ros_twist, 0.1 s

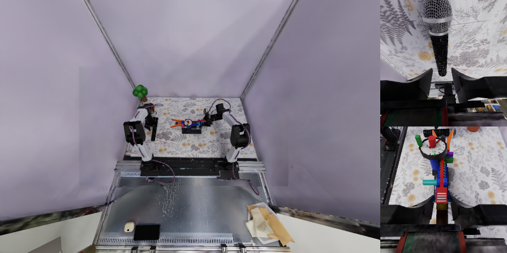R 346 -112 137, 0 91 -42, 100 0 -1, 46. L 316 342 68, 2 -1 -100, 1 -100 1, 53. Camera -175 -4 972, 50 0 -87, 1 -100 0

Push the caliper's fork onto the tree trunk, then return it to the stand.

right_twist: {linear: {x: 0.002, y: -0.005, z: 0.003}, angular: {x: 0.00, y: 0.00, z: 0.00}}
right_gripper: {position: 0.000}
left_twist: {linear: {x: 0.000, y: 0.000, z: 0.000}, angular: {x: 0.00, y: 0.00, z: 0.00}}
left_gripper: {position: 0.053}
